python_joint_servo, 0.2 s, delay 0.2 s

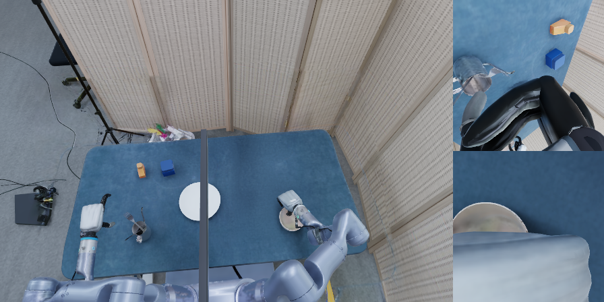R joints 35 -74 -1 -80 -67 43 -18, 393 -330 37, -18 20 -96, 92 39 -9, 39, tips -15 97 112, -31 131 132, -29 79 78, -42 81 65, -57 77 56. L joints -8 -71 -7 -82 83 85 -4, 367 432 218, 55 -43 -72, 80 4 59, 104, tips 15 64 136, 28 156 142, 31 72 91, 42 74 73, 59 72 66. Camera -94 -32 1301, 55 -2 -83, -6 -100 -1
right.servo_j([0.608, -1.297, -0.016, -1.393, -1.172, 0.749, -0.309])
right.gripper.move(0.039)
right.move_thumb(-0.015, 0.097, 0.112)
right.move_index(-0.031, 0.131, 0.132)
right.move_middle(-0.029, 0.079, 0.078)
right.move_ring(-0.042, 0.081, 0.065)
right.move_little(-0.057, 0.077, 0.056)
left.servo_j([-0.145, -1.246, -0.121, -1.433, 1.457, 1.475, -0.063])
left.gripper.move(0.104)
left.move_thumb(0.015, 0.064, 0.136)
left.move_index(0.028, 0.156, 0.142)
left.move_middle(0.031, 0.072, 0.091)
left.move_ring(0.042, 0.074, 0.073)
left.move_little(0.059, 0.072, 0.066)

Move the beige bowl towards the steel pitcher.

right.servo_j([0.604, -1.297, -0.017, -1.391, -1.177, 0.753, -0.298])
right.gripper.move(0.000)
right.move_thumb(-0.009, 0.103, 0.096)
right.move_index(-0.030, 0.113, 0.127)
